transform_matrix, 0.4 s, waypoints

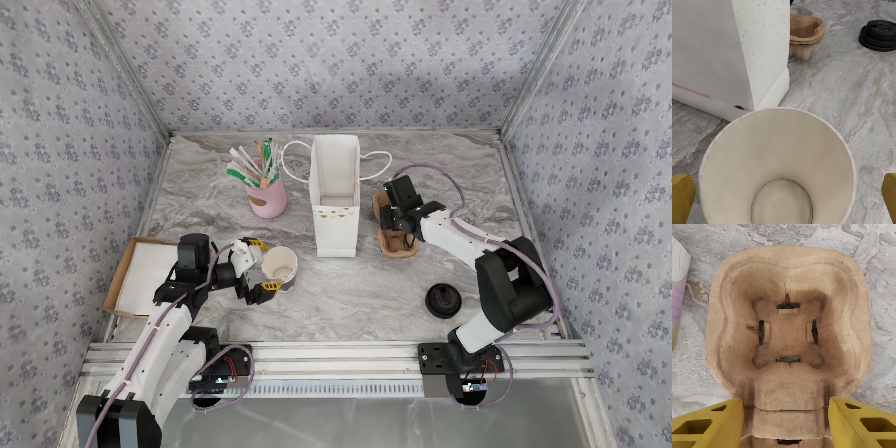R 358 -168 84, 56 5 -83, 10 -100 1, 43. L 187 151 139, 37 -84 -41, -92 -40 -1, 93. Camera -166 -11 952, 50 1 -87, 0 -100 -1
right matrix: 0.826 0.099 0.555 0.358 0.086 -0.995 0.049 -0.168 0.558 0.007 -0.830 0.084; gripper: 0.043
left matrix: 0.156 -0.917 0.366 0.187 -0.378 -0.398 -0.836 0.151 0.912 -0.008 -0.409 0.139; gripper: 0.093

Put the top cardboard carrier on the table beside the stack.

right matrix: 0.827 0.094 0.554 0.357 0.081 -0.996 0.047 -0.170 0.556 0.006 -0.831 0.070
left matrix: 0.195 -0.893 0.406 0.195 -0.383 -0.450 -0.806 0.151 0.903 0.002 -0.430 0.125
